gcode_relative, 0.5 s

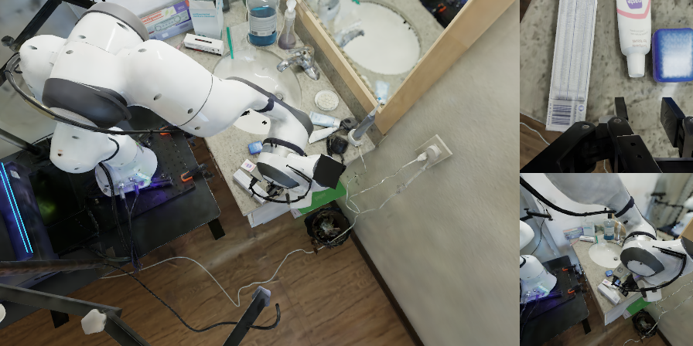R 404 -303 59, -15 33 -93, 91 41 0, 32. Camera 240 -510 957, 14 26 -95, 88 -47 0

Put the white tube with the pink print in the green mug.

G91 G1 X-3.5 Y8.7 Z-22.8 A0.0 B0.1 C0.2 S31.6
